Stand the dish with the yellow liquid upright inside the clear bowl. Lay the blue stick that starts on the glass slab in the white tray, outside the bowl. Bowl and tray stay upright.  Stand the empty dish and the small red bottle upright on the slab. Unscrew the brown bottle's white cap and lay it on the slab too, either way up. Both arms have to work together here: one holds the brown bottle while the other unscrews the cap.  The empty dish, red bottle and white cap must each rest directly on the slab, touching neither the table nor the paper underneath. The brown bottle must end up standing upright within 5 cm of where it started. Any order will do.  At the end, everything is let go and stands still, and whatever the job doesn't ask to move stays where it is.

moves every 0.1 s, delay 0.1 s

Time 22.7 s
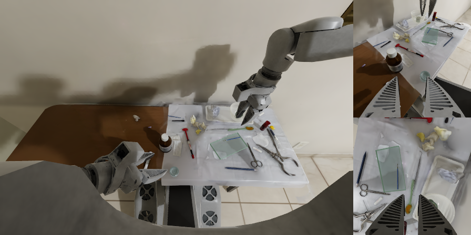C553 R571630341499600500474500597033e627522285 L489630293550578537560499420067e394552200 E500552

R490518471501501500492e503502493 L518508490498515506495
R495531486501500500492e499504502 L509504499500509504500
R499525498501500499493 L505502500500504502500
R501520498500500499496 L500500503e496499512
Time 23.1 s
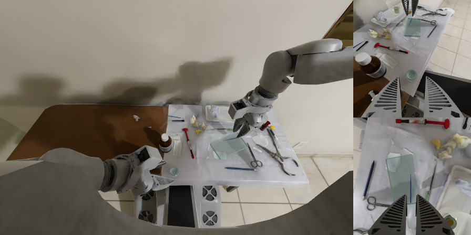C552 R567638333498600501474498597022e628524281 L494633289550582528548500412063e388560219 E500552

R502511499 Le496496505
R501504499
hold
hold
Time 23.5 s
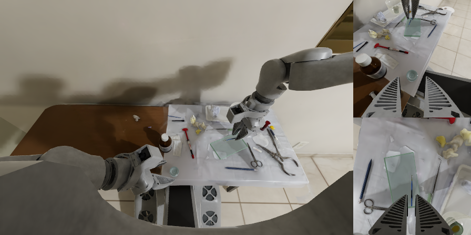C553 R568642332499600501474499597019e627525283 L494633289550582528548500412063e388561222 E500552

hold
R501503501 L503505502
R500506501 L507511504
R500506501 L511519508
R500505500 L513524512
R500504501500501500495 L509519513
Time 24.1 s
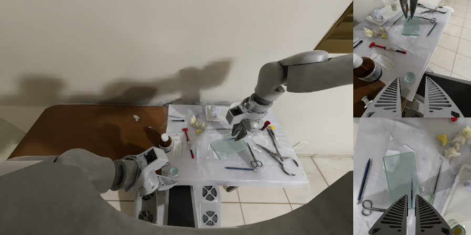C553 R568644332499600501474499597019e627526283 L498638290550582526547499412063e389564225 E500552

R500503501500501500495 L506512511
R501501501500500500492 L503506506501500500495e499501508
R501500501500500500495 L501502504501500500495e497497506
Re499495503 L499501502501500500492
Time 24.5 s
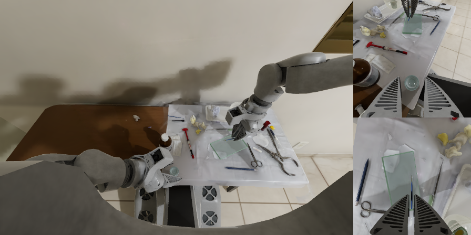C553 R568645332499600501475499597011e627526283 L501643293550582528548501412059e390567230 E500552

Re499495503 L499500500500500500492
R499498502 L500501498499500500492
L500501498499500500492
L501500499500500500492
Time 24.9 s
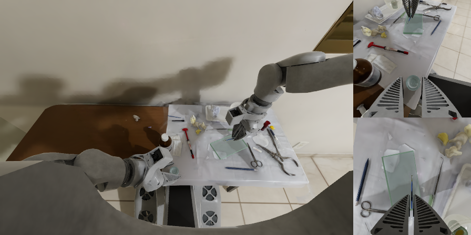C552 R568645333499600501475499597009e627525284 L500643293550582528548501412045e390567230 E500552

L500501499500500500492
L500500499500500500492
L500500500500500500492
L500500501500500500492
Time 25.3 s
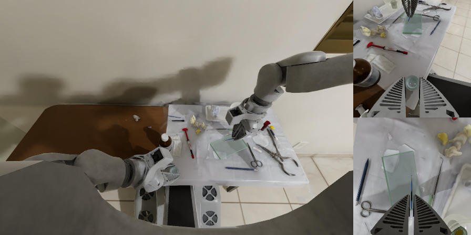C553 R568645332499600501474499597009e627525284 L500643293550582528548501412036e390567230 E500552

L500500501500500500495
L500500500500500500495
L500500500500500500506
hold
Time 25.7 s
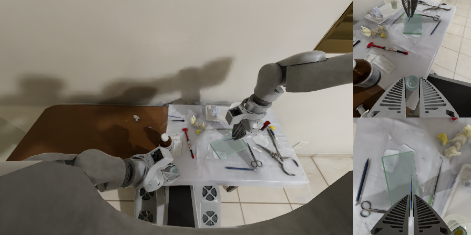C553 R568645333499600501474499597009e627525284 L501643293550582528548501412035e390567230 E500552

R500501500
R500502500
R500502499
R500502498
R500502498
R500501498
R500501498
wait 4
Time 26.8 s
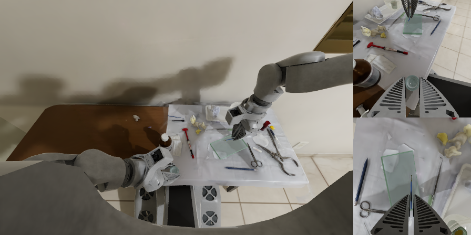C553 R568645333499600501475499597009e627525284 L501643293550582528548501412035e390567230 E500552

R500500500500500500495
R500500500500500500495
R500500500500500500495
hold
hold
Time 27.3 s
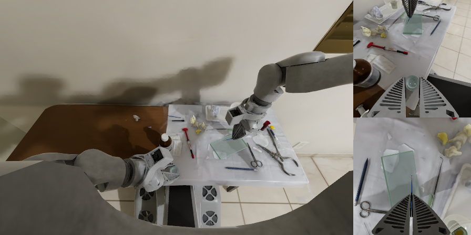C553 R568645333499600501475499597002e627525284 L501643293550582528548501412035e390567230 E500552

hold
R500500500500500500509
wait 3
R500493500 L500493500
R500485500 L500486500
R498471511501501500500 L508473504501501500500
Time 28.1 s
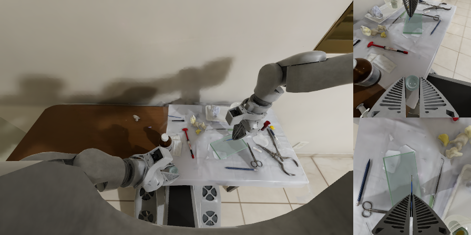C553 R567643331498600500474500597002e627524284 L500641293549582528548501412035e390567232 E500552

R496461521501503499500 L512472506502502498500
R497473518 L509475510501501501500e487485546
R492484531502504499500 L524483516500503502500e496489601
R484485547501507500500 L535485528501504504500e512494633
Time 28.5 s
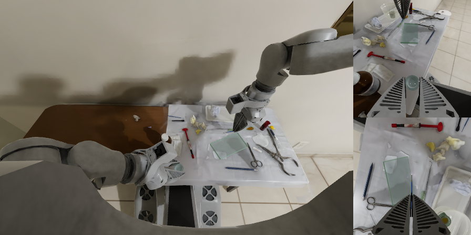C553 R565633337499600500477499597002e625521288 L506634292553581526545499411035e390569239 E500552

R483489552501507499500 L549486541501507504500e534501649
R484494545500506499500 L560486554503508505500e553501653
R489499533499505499500 L568486564504510505500e568496648
R492502525499504499500 L573485569505511505500e576487634
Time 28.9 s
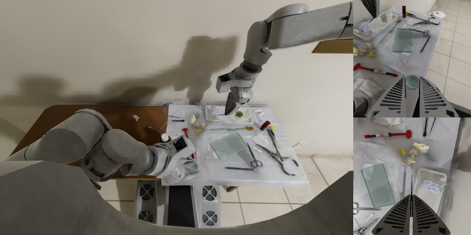C552 R558628358499600502487498599002e616520301 L523633297555581519539495408035e401571272 E500552

R500516514 L574486565506511504500e576479610
R507529508 L570486558506509502500e568475581
R511536504 L552492541504505500500
R512535504 L536504525502503499500
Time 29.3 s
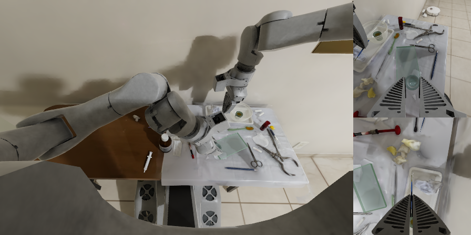C552 R559637362499600501489499599002e613523304 L547632317554583516528501404035e421566303 E500552

R509526503e501518496 L520515511e510486515
R507517503e501514497 L508520505e499486511
R505512501 L501514509
R504509502 L500509507
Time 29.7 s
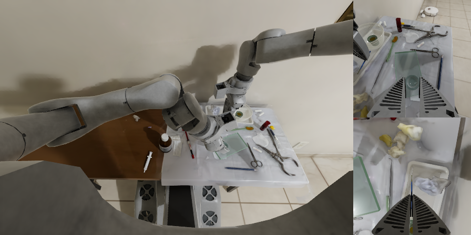C552 R562645362499600500489500599002e613528304 L552638318555582515526500403035e426562308 E500552

R503504504 L500505502e498492505
R502501504 L500502501e499492505
R501500504 L500498506
R501500503 L500500503
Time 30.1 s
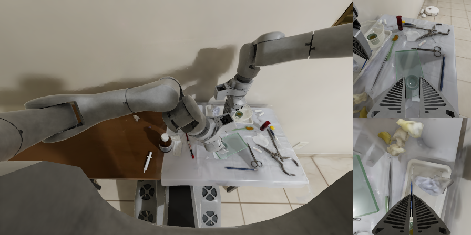C552 R562646362499600500489500599002e613529304 L552640319555582516526501404035e426560309 E500552

R501500503
R501500503
hold
hold
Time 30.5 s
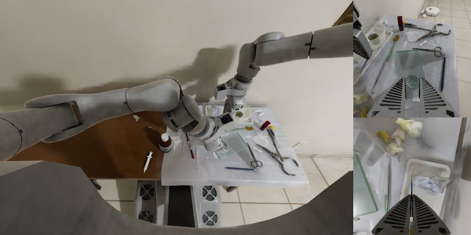C552 R563646363499600501489499599002e612529304 L552640319555582516527501404035e425560309 E500552

hold
hold
R500500500500500500514 L500500500500500500526
R500500500500500500509 L500500500500500500526
L500499500500500500516e500488508
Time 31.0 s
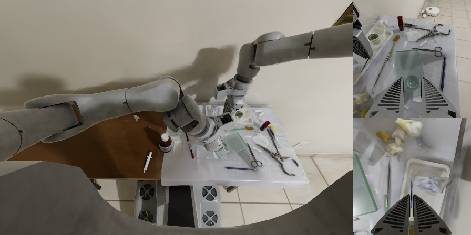C552 R563646363499600501489499599012e612529304 L552640319555582516527501404057e425559310 E500552

R500499500 Le500484510
R500493500 L498491506
R500486500 L496488500
R501479501 L494483496
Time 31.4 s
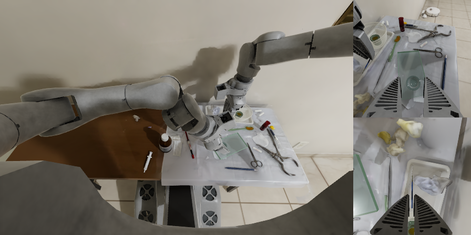C552 R562644362499600500488500599012e613528303 L552637320555582516527501404059e424555311 E500552

R502475502 L493479495e493478509
R503462501 L485468495500501499500e483470508
R505452501 L478457498
R519458498501498500506 L460465498503499494505
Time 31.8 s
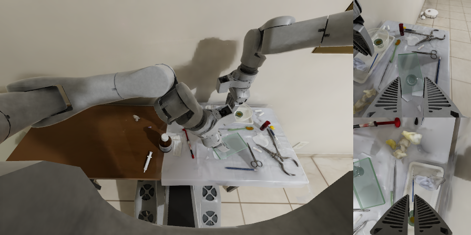C552 R562631362499600500488500599012e616523300 L547625318556581515527500404059e415549309 E500552

R533470493501496500506 L445477495504499490505
R548487486501493501515 L431492489503499487507
R559498483501491501512 L428498489502498486505
R562504480500492501517 L425499487501498486507e439436389
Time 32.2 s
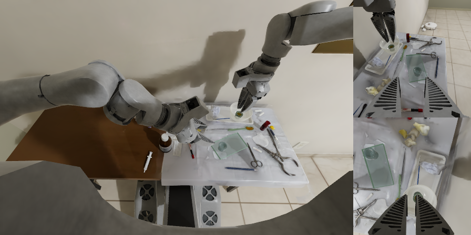C553 R581626356500600501477499597026e624520289 L526617319569569522527503404067e390539289 E500552

R536501489501496501513 L446499488501499490506e467456414
R536502489501496501507 L460492479498502485500e485471415
R525501492500496500500e506496482 L457510469497502492500e490494413
R527502490500497501508e505496482 L438508468499502488505e492522376
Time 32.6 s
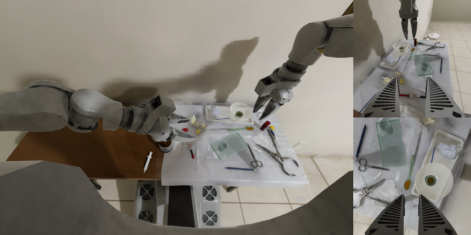C553 R595628351500600500471500596037e630523276 L514614323574561527531505405071e379531266 E500552

R530495497502495501508 L414505467500501483505e497528355
R528497498502496501508 L383508471501498480507e502523346
R519499496 L352516473501495481505e507515350
R509500497 L339528470501493484506e510508370
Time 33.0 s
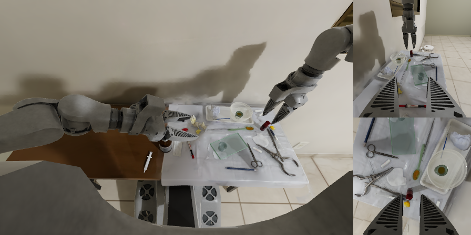C553 R606629348499600501465499594045e632523269 L513606322586545524525504403078e379541248 E500552

R503499499 L342536465500493486500e512504398
Re500488503 L382548466499494490500e512510443
Re500485504 L439547479500496492500e510521484
R499489511 L495534500501498495500
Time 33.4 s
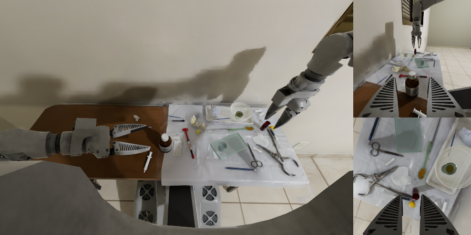C553 R608631345499600499465500594046e632522268 L472618313590532529531499405082e382546222 E500552

R498493507 L517524514503500497500
R498497502 L517514514504500497500
Re500484505 L512506514504499498500
R499498502e499484506 L509498510503499498500
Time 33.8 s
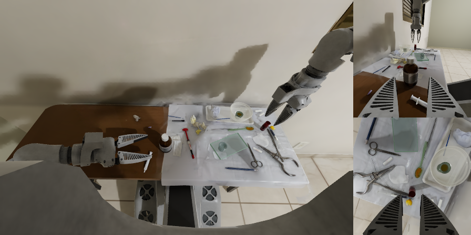C553 R607631345498600499466500594046e632520268 L474632314590530530532499405082e384555225 E500552

R503490511 L507494506502500498500
L506493504
R502503497 L506493503
R502502498 L506493503
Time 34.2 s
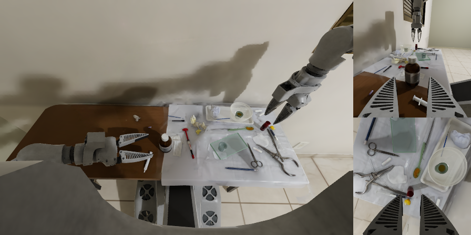C553 R607628348499600501465498594046e632517269 L474632315590530530532500405082e385556225 E500552

R500500500 L506493503
L505494503
L503496502
L502497501
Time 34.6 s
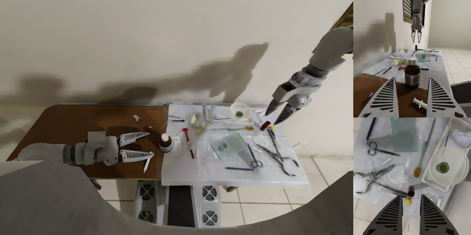C553 R608628348499600501465498594046e632517269 L475630316591529530532500405082e385557226 E500552

hold
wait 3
R498507499
R496513498500499500500
R497524495
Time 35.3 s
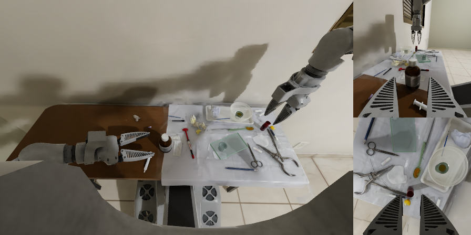C553 R607630348498600502465498594046e631516270 L476630316591528530532500405082e385557226 E500552

R498530495e497498513
R500526496e497497512
R503517498
R502509498499501499495
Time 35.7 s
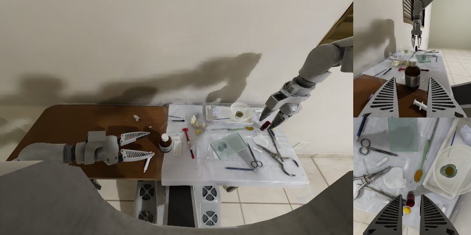C553 R606639347498600502464498593046e631516273 L476630316591528530532500405082e385557226 E500552

R501504498499501499495
R502502500500500499492
R501501500500500500492
R501501500500500500492
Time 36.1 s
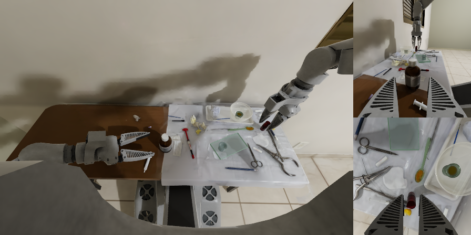C553 R606640347499600501465499594035e631516274 L476630316591528530532500405082e385557226 E500552

R501501500500500500492
R500501500500500500492
R500500500500500500492
R501500500500500500492
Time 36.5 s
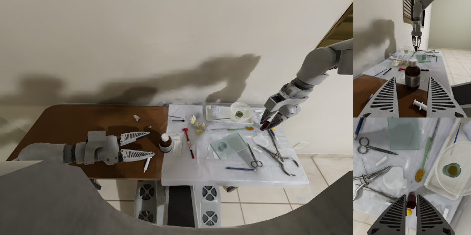C553 R606641347499600501465499594025e631516274 L476630316591528530532500405082e385557226 E500552

R501500500500500500492
R500500500500500499492
R500500500500500499495
R501500500500500500506
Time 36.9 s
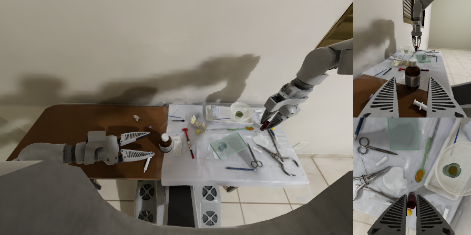C553 R606641347499600501465499594024e631516274 L476630316591528530532500405082e385557226 E500552

hold
hold
hold
hold
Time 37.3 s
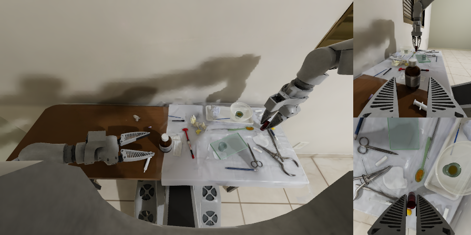C553 R606641347499600501465499594024e631516274 L476630316591528530532500405082e385557226 E500552

R500491500
R500483500
R490472497
R481465493
R464473487
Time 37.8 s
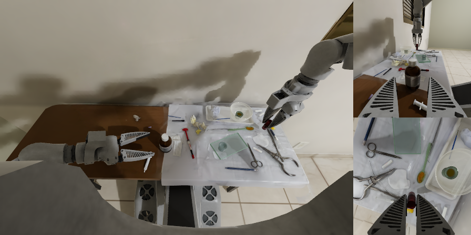C553 R603632344499600499464500593024e631515271 L476630316591528530532500405082e385557226 E500552

R450485480
R443494473
R443498471
R452504473e495488521
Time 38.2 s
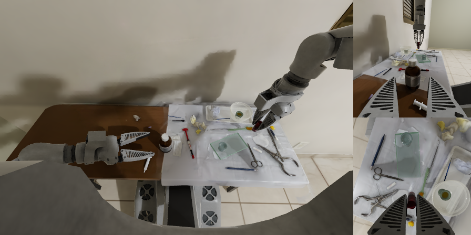C553 R581627335499600502465498593024e631514271 L476630316591528530532500405082e385557226 E500552

R462511475e493492524
R479519485
R492529488
R498524492
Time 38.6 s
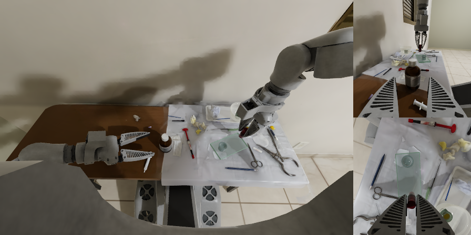C553 R571632330499600502464497593024e630512277 L476630316591528530532500405082e385557226 E500552

R501516494
R501508497
R500503498
hold
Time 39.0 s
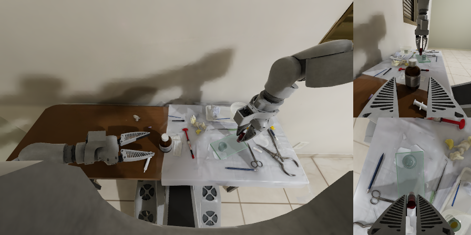C553 R571638329499600501464498593024e629514280 L476630316591528530532500405082e385557226 E500552

hold
hold
R500500499500501500522 L506502502
R500500499500501500522 L512504504
R500500499500500500514 L524508508
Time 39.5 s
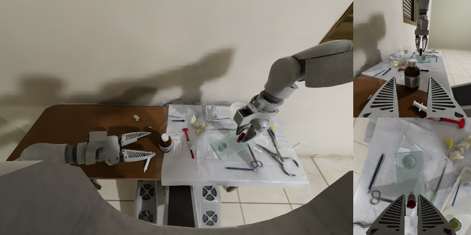C553 R571638329499600501465499594037e629514280 L477630316591528530532500405082e385558226 E500552

L533510511
R500494500 L533508513
R500488500 L529506514
R497482501 L520505512
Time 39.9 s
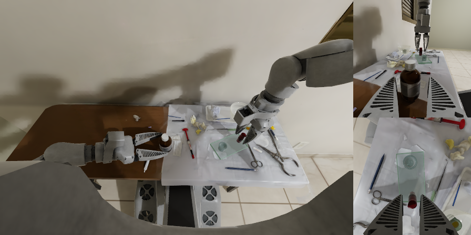C553 R571637328499600501465499594044e629513280 L490635319591528530531500405082e388563229 E500552

R495479501500501500500 L513503509
R482476500500504500500 L506502506500500500494
R470473500501506500500 L502501503500500500494
R455484493500508499500 L499501501500500500488
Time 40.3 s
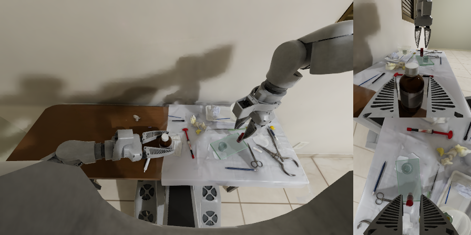C553 R563626329498600502470498595044e625511285 L495635321591528530531500405076e390567231 E500552

R445493490499510499500 L499502500500500500488
R443501483497510498500 L499502501500500500488
R443503482497510498500 L499502501500500500488
R443503484497510498505 L499502500500500501488
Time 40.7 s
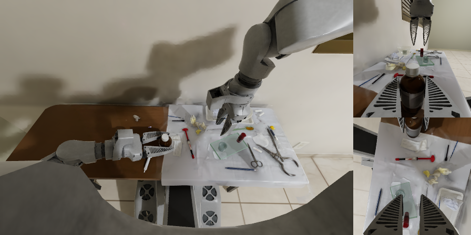C553 R541620329497600503483496599044e614512303 L495635321591527530531500405064e390567231 E500552

R443504483497510498505 L499502500500500501488
R434496492500511499500e427484539 L499502500500500501488
R424491495501513499500e420471534 L499502500499500500494
R417488497502514499500e415461526 L499502500499500500494
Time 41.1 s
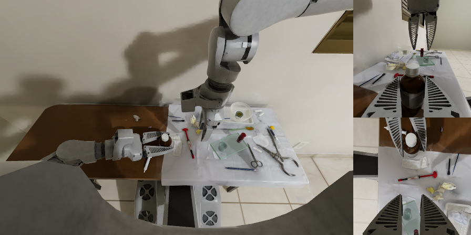C553 R520621322499600499498501600048e589513319 L495635322591527530531500405062e390567232 E500552

R417487500502514499500e415458517 L499501500500500500494
R431489504503511500500e430464507 L499501500500500500504
R449492505504507500500
R470495502502504500500
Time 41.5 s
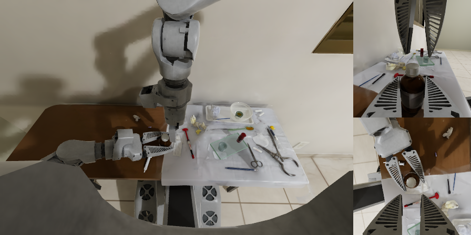C553 R496618320500600499513501599048e567503324 L495635322591527530531500405062e390567232 E500552

R480497503
R490499502
R495499501e495492498
R498499502e498492498
